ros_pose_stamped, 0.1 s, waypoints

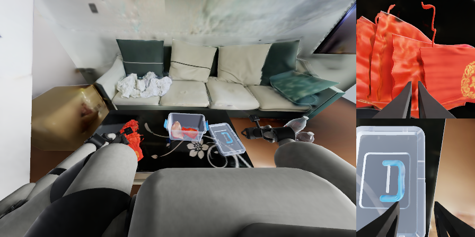R 467 -402 138, 60 11 -79, 17 -99 0, 40. L 431 408 69, 31 -27 -91, -80 -60 -10, 7. Base. Camera 64 58 687, 70 0 -71, -1 -100 0
right_pose: {position: {x: 0.4671, y: -0.4020, z: 0.1377}, orientation: {x: -0.943, y: -0.081, z: -0.321, w: 0.029}}
right_gripper: {position: 0.0402}
left_pose: {position: {x: 0.4308, y: 0.4084, z: 0.0691}, orientation: {x: 0.870, y: -0.445, z: 0.204, w: 0.050}}
left_gripper: {position: 0.0072}
base: {forward: 0.0000, left: 0.0000, turn_left: 0.000}

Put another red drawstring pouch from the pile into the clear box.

right_pose: {position: {x: 0.4670, y: -0.4020, z: 0.1378}, orientation: {x: -0.943, y: -0.080, z: -0.323, w: 0.027}}
right_gripper: {position: 0.0404}
left_pose: {position: {x: 0.4313, y: 0.4086, z: 0.0692}, orientation: {x: 0.873, y: -0.440, z: 0.204, w: 0.053}}
left_gripper: {position: 0.0000}
